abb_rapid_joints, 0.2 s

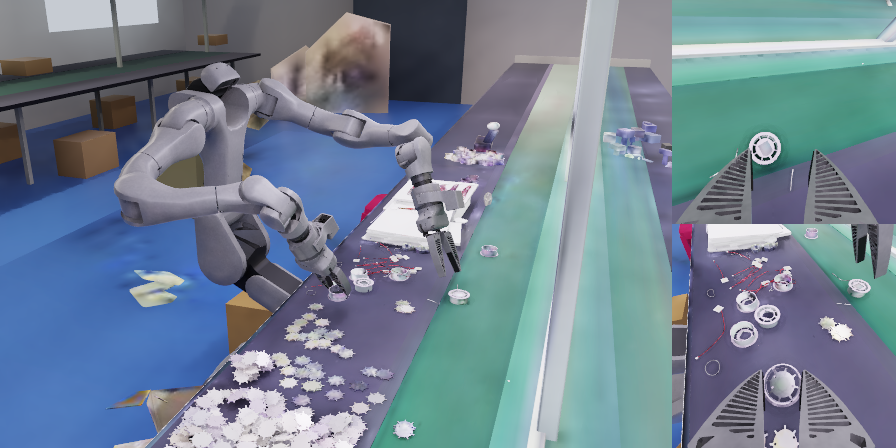R joints -90 -73 1 -120 27 -39 61, 437 -212 73, 20 56 -81, 95 -32 1, 49. L joints 17 13 57 -57 -103 61 42, 693 -40 92, 40 -30 -87, -29 -94 19, 77. Camera 967 -1663 813, -33 88 -34, 94 35 0
T_ROB_R: MoveAbsJ [-89.5,-72.6,0.7,-119.8,27.4,-39.1,60.7], vmax, fine, tool0;
T_ROB_R: g_MoveTo 49.0;
T_ROB_L: MoveAbsJ [16.8,12.6,56.6,-57.0,-103.0,61.5,42.2], vmax, fine, tool0;
T_ROB_L: g_MoveTo 77.3;

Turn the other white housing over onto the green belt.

T_ROB_R: MoveAbsJ [-98.1,-68.3,10.3,-116.8,31.3,-32.1,62.5], vmax, fine, tool0;
T_ROB_R: g_MoveTo 44.0;
T_ROB_L: MoveAbsJ [23.0,21.3,49.4,-66.2,-112.2,63.3,42.7], vmax, fine, tool0;
T_ROB_L: g_MoveTo 78.0;
